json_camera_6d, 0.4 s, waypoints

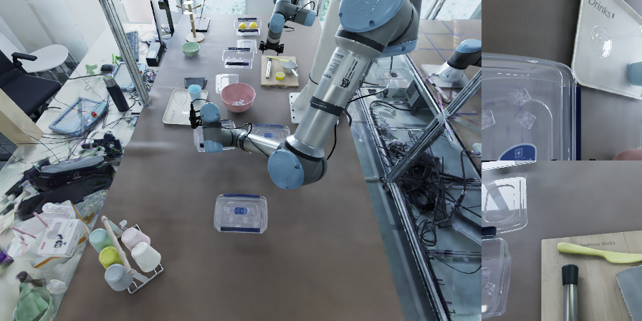R 187 -678 1569, 0 9 100, 99 16 -2, 88. L -137 -197 1260, -6 -3 100, -9 -100 -4, 32. Camera 1015, 0 -59 -81
{"right": {"position": [0.187, -0.678, 1.569], "rotation": [0.160, -0.983, 0.091, 0.987, 0.160, -0.016], "gripper": 0.088}, "left": {"position": [-0.137, -0.197, 1.260], "rotation": [-0.994, 0.094, -0.059, -0.092, -0.995, -0.039], "gripper": 0.032}}

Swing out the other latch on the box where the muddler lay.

{"right": {"position": [0.187, -0.678, 1.569], "rotation": [0.160, -0.983, 0.090, 0.987, 0.160, -0.016], "gripper": 0.088}, "left": {"position": [-0.132, -0.155, 1.231], "rotation": [-0.994, 0.091, -0.058, -0.089, -0.995, -0.040], "gripper": 0.032}}
